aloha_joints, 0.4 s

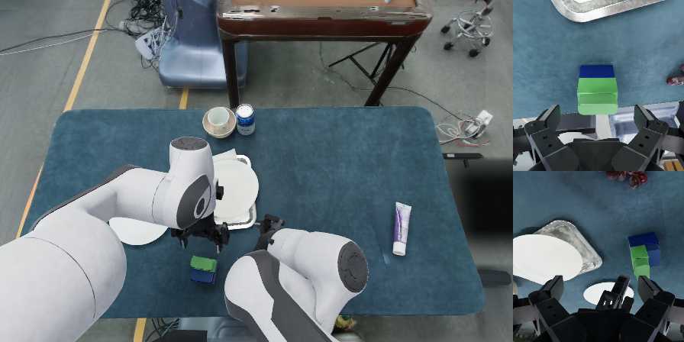R joints 37 -19 -1 -164 68 163 41, 346 -6 188, 22 49 -84, -92 39 -1, 85. L joints -19 5 2 -138 -6 114 -50, 341 123 131, -49 5 -87, -13 -99 2, 85. Camera 247 -27 884, 39 1 -92, 2 -100 0
[-0.329, 0.086, 0.033, -2.404, -0.113, 1.987, -0.878, 1.00, 0.653, -0.332, -0.012, -2.857, 1.194, 2.853, 0.717, 1.00]

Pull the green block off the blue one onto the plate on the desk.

[-0.342, 0.103, 0.023, -2.419, -0.113, 2.009, -0.896, 1.00, 0.655, -0.269, 0.033, -2.814, 1.384, 2.881, 0.588, 1.00]
